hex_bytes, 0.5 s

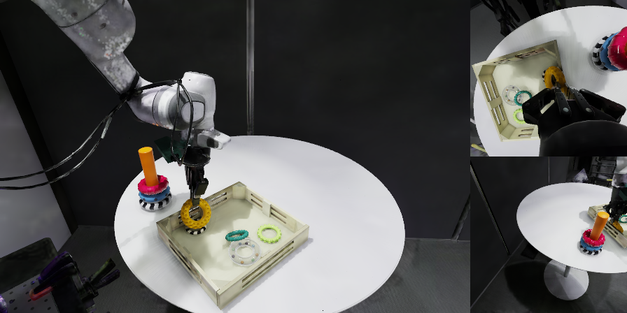R -125 490 631, -10 98 -18, -44 12 89, 16. Camera 568, -1 49 87, 100 2 0

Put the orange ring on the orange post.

8BB8315C688B7AE7E1FFF
